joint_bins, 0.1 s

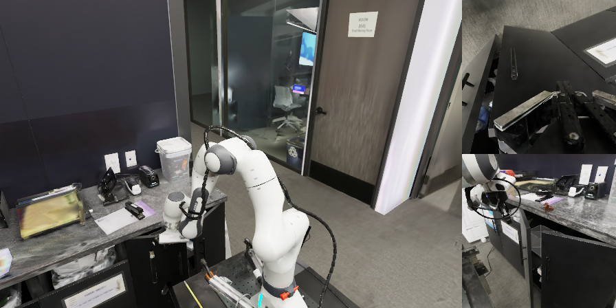R joints 16 30 4 -130 -40 178 73, 534 251 -38, 28 12 -95, 24 95 19, 0. Camera -542 554 923, 77 -49 -40, -54 -84 0

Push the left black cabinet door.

136 135 117 133 129 137 129 0
